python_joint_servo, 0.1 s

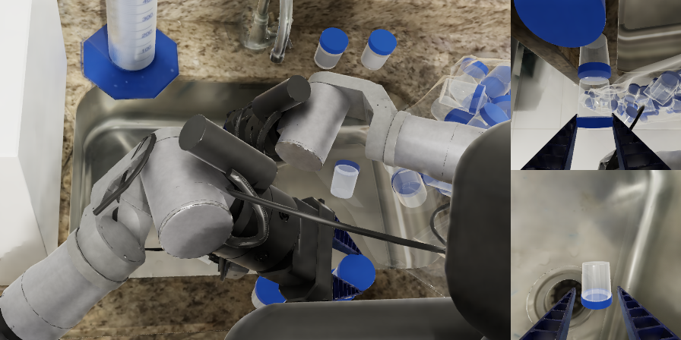R joints -74 -16 80 -55 -66 45 -135, 471 60 46, 24 34 -91, 90 26 34, 56. L joints -24 33 -24 -136 77 83 -57, 195 -50 274, -13 -75 -64, 99 -17 0, 44. Camera 3 207 954, 43 -19 -88, -8 -98 17
right.servo_j([-1.297, -0.284, 1.389, -0.968, -1.149, 0.780, -2.364])
right.gripper.move(0.056)
left.servo_j([-0.421, 0.576, -0.412, -2.374, 1.350, 1.443, -0.999])
left.gripper.move(0.044)

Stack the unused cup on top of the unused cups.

right.servo_j([-1.282, -0.204, 1.382, -0.813, -1.189, 0.744, -2.451])
left.servo_j([-0.413, 0.577, -0.416, -2.369, 1.344, 1.438, -0.988])
left.gripper.move(0.066)
